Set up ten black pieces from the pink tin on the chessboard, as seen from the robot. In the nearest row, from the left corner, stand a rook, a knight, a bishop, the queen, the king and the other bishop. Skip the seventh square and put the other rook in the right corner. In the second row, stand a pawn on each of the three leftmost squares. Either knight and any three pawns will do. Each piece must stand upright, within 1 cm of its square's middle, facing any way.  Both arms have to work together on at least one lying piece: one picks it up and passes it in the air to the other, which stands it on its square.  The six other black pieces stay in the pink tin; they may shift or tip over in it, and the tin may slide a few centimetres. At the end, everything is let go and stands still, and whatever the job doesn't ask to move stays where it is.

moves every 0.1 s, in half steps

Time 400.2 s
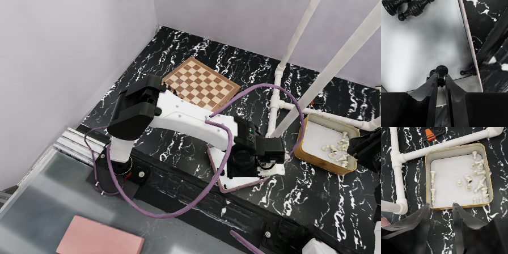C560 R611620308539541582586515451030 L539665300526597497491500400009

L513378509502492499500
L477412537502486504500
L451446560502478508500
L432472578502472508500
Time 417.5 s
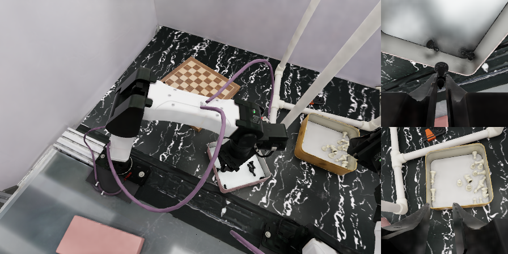C560 R612620308539541582586515451030 L528656304510599507558500419010

L435440570501490497500
L448466559501492502500
L448480559501496502500
L450486558501498502500
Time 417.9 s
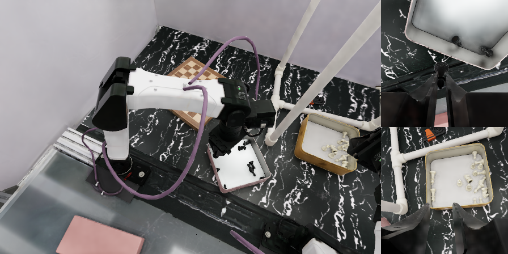C560 R612620308539541582586515451030 L522652314509599508564501423010

L443486573502498499500
L459478563502498495500
L461476562503500492500
L462480562503502492500
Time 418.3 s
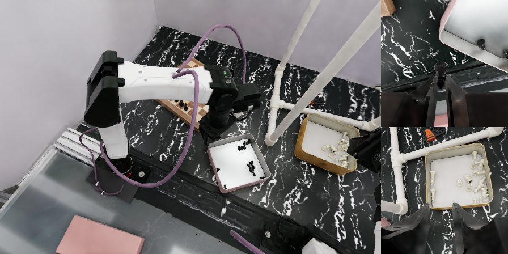C560 R612620308539541582586515451030 L515651323507599509567502425010

L456484571502500495500
L467484562503498492500
L469484561503500492500
L466484560503502492500
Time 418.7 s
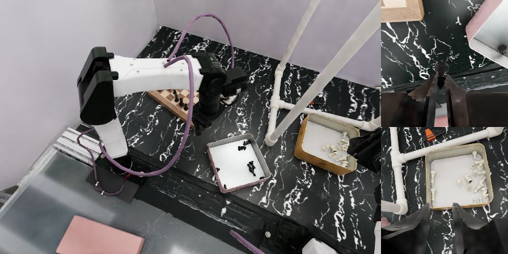C560 R612620308539541582586515451030 L509651334506599509569502428010

L458484572503500492500
L467484562505500491500
L466484560505500491500
L469484561505502491500
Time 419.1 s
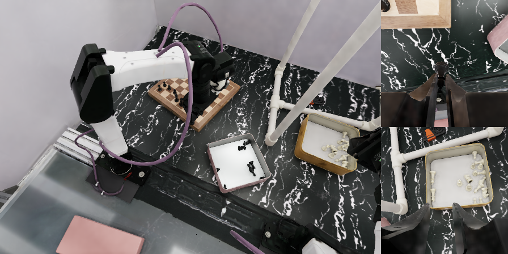C560 R612620308539541582586515451030 L503650345506599510572502431010

L461484573505500491500
L468484563505500491500
L469484561507502490500
L472482564507504490500
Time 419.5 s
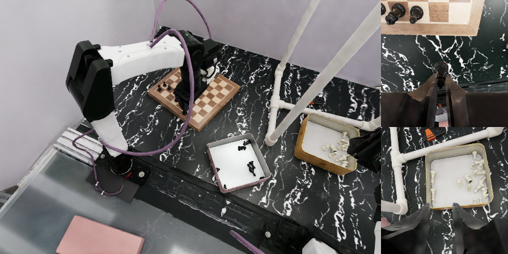C560 R612620308539541582586515451030 L496650355506599510574502433010

L466482575507502490500
L473482565507500490500
L477480570507500492500
L481482573507502492500
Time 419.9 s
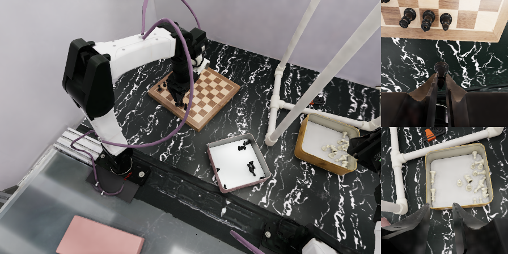C560 R612620308539541582586515451030 L490650363507599511577502436010

L475484584507500492500
L475486571506500493500
L477494570507502492500
L480500571507502492500
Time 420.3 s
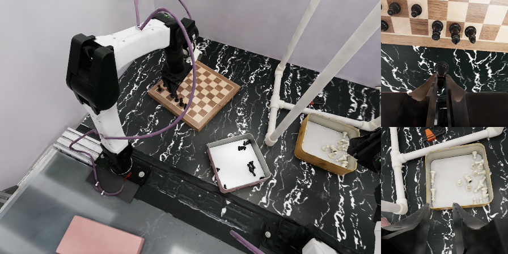C560 R612620308539541582586515451030 L484650374507599511579502438010

L475504580507500492500
L482502570507500492500
L494512549509502491500
L507518530509506491500
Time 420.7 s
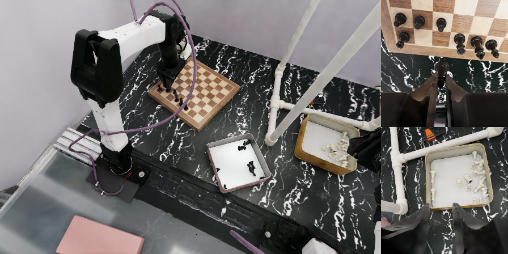C560 R612620308539541582586515451030 L480653382507599512580502440010

L510526522507506492500
L505532515506504493500
L504530514504502494500
L504526514505502496500
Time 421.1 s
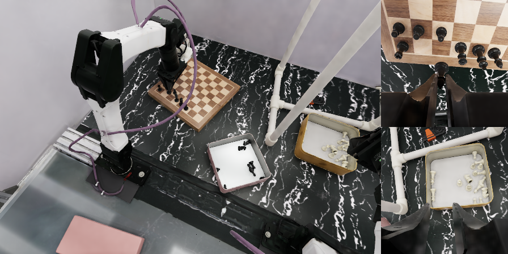C560 R612620308539541582586515451030 L480658383508599513579501439010

L505520515505502496500
L504520514505502496500
L503520512
L501520511
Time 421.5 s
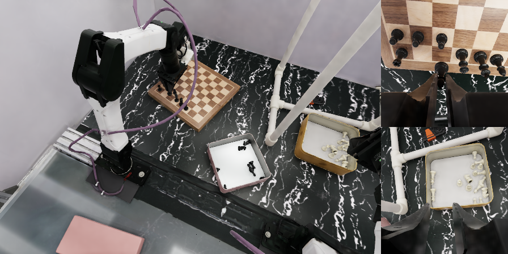C560 R612620308539541582586515451030 L480661384509599513579501439010

L501514511
L501508511
L502502508
L503502507
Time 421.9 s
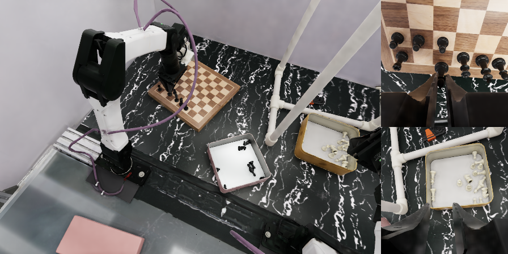C560 R612620308539541582586515451030 L480662384509599514579502439010

L503502505
L500502504
hold
hold
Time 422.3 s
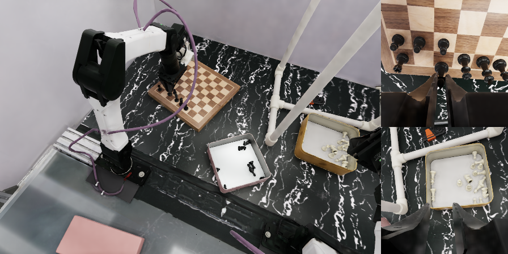C560 R612620308539541582586515451030 L480663385509599514579501439010

hold
L503496501
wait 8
R486506498493496503500 L502502499498500501500
R474514497486490504500 L501508497
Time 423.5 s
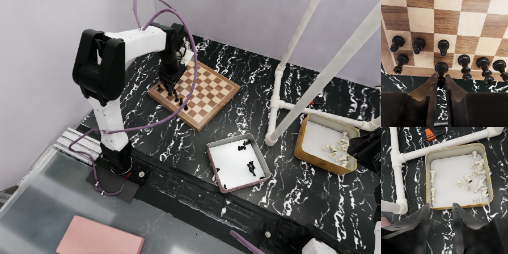C560 R611620308539542582586515452030 L480663385510598514579501439010

R450522488474482505500 L501516497495498503500
R429526480465474505500 L500524496491498504500
R421528468457470502500 L500526496491498504500
R424532456453470499500 L500526496491500504500
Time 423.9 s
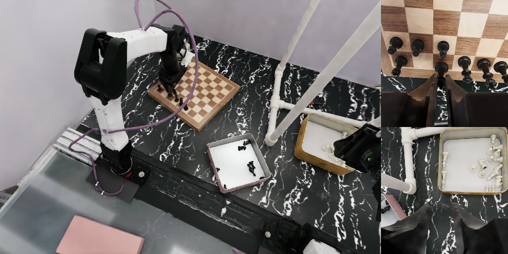C560 R600623307525554581592513463030 L480665385509599512579500439010

R431536442450472497500 L501518497493500503515
R437534435449470495500 L501512497495500503515
R437528435453466493500 L503510497496498502512
R437524436456462492500 L504508498
